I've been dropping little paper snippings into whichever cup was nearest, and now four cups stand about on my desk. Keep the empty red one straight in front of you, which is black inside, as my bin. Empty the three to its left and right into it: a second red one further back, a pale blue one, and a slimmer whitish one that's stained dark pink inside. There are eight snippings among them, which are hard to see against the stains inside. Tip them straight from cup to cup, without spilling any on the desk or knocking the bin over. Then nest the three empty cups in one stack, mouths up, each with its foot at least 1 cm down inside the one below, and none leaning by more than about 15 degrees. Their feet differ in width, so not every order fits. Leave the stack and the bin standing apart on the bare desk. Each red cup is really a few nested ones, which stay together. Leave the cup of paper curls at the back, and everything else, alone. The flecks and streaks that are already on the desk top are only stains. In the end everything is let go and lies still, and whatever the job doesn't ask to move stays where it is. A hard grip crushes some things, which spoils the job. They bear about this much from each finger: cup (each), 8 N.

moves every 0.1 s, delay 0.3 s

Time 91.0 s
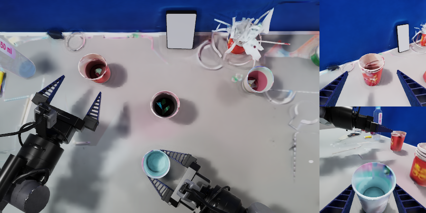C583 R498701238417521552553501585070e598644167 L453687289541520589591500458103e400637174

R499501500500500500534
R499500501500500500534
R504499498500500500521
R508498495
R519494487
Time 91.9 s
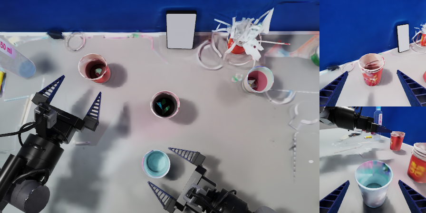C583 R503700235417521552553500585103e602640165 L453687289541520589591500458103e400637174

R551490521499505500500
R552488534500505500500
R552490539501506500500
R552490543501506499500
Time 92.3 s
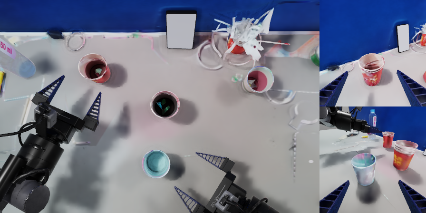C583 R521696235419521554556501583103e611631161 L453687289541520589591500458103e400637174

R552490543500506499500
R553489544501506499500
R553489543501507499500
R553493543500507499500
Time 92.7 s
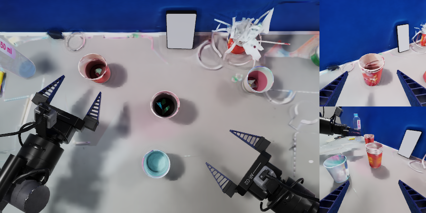C583 R542691251423521561562501578103e617624167 L453687289541520589591500458103e400637174

R553495543500506500500
R549501540500505499500
R544506535500505499500
R530507524500504499500
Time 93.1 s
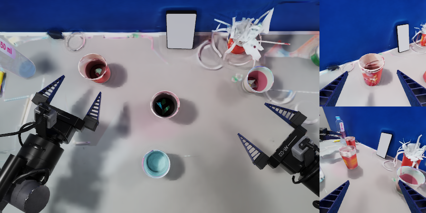C583 R560688266428521567568501573103e620621174 L453687289541520589591500458103e400637174

R518506515
R507503506
R503502502
hold
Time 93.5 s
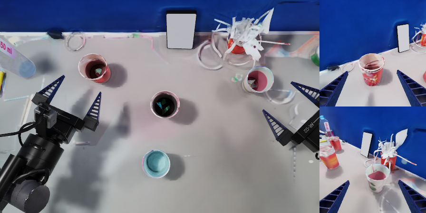C583 R578689281433521571573500568103e619622183 L453687289541520589591500458103e400637174

hold
hold
hold
L501504503500500500485
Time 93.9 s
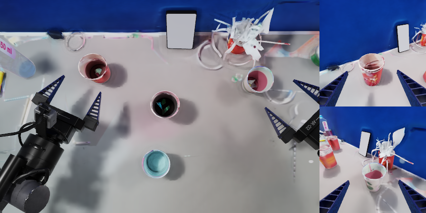C583 R579689282434521572573500568103e619623185 L453687289541520589591500458103e400637174

L503508507500500500485
L506517514500500500491
L509523520
L510524522
L510521522
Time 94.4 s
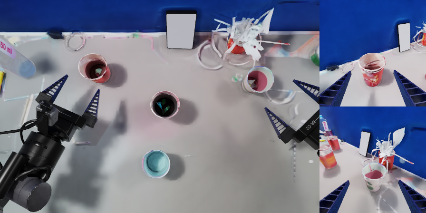C583 R579689282434521572573500568103e619623185 L453689291541520589591500458089e401638177

L509514520
L509508518
L506504512
L505503507
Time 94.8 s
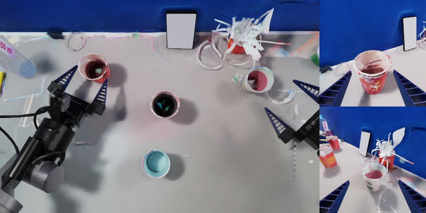C583 R579689282434521572573500568103e619623185 L457698300541520589591500459089e406641188

L502502503
L502500501
hold
hold
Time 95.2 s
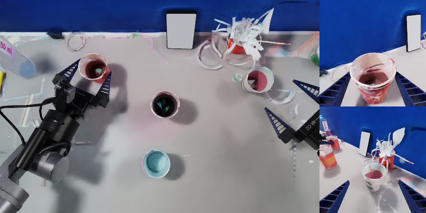C583 R579689282434521572573500568103e619623185 L458700304541520589591500459089e409642193

L501500500500500500482
L501500500500500500482
L501500499500500500489
hold
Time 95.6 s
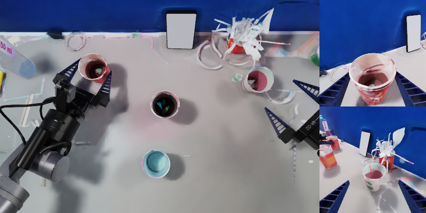C583 R579689282434521572573500568103e619623185 L459700304541520589591500458085e409642193

hold
hold
hold
L500498500
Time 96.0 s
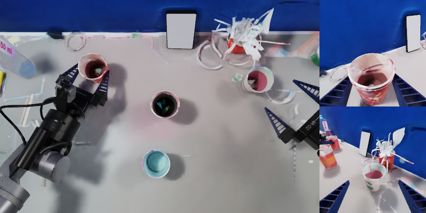C583 R579689282434521572573500568103e619623185 L459699304541520589591500458073e409643193

L500496500
L498490495
L496484491
L499477485498501496500
L504472480497502493500
L517469477494505489500
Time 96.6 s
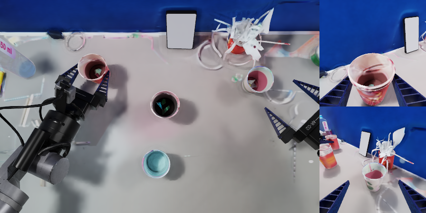C583 R579689282434521572573500568103e619623185 L459697303541521589591500458073e408642190

L529469475492507485500
L540468476490509482500
L545470476487511481500
L543473479488510484500
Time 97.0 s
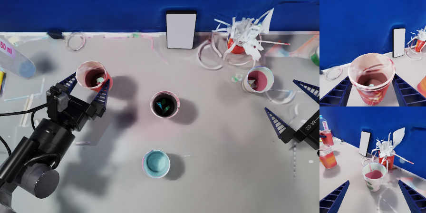C583 R579689282434521572573500568103e619623185 L463686295548521585588486455073e402639183

L537477482490509487500
L525484488492505490500
L515490493496504495500e498497505
L507495496498502497500e499498502
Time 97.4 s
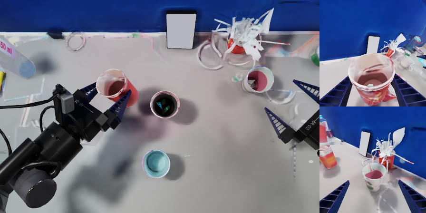C583 R579689282434521572573500568103e619623185 L480675286563521574574456449073e397633185

L502498499
hold
hold
hold
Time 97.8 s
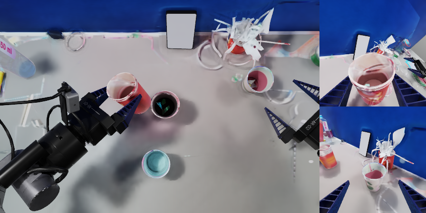C583 R579689282434521572573500568103e619623185 L486671283568520570568448449073e396631188

hold
hold
L504498498497499498500
L508496497495499496500
